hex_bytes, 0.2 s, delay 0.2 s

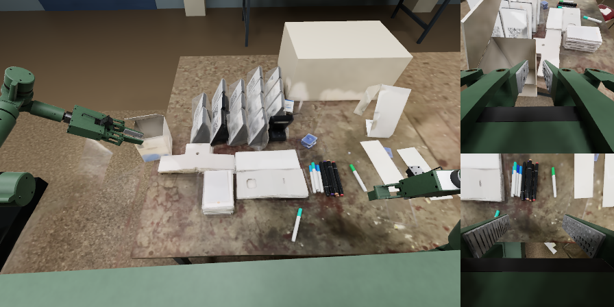R 434 572 266, 1 96 29, 100 -2 3, 85. L -351 632 535, 73 66 17, 22 0 -97, 26. Base. Head -2 54. Camera 787, -1 81 59, 100 1 0

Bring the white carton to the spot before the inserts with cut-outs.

8007FC7FD8008008000007F47FB81B8067EC80CB35800800800800800
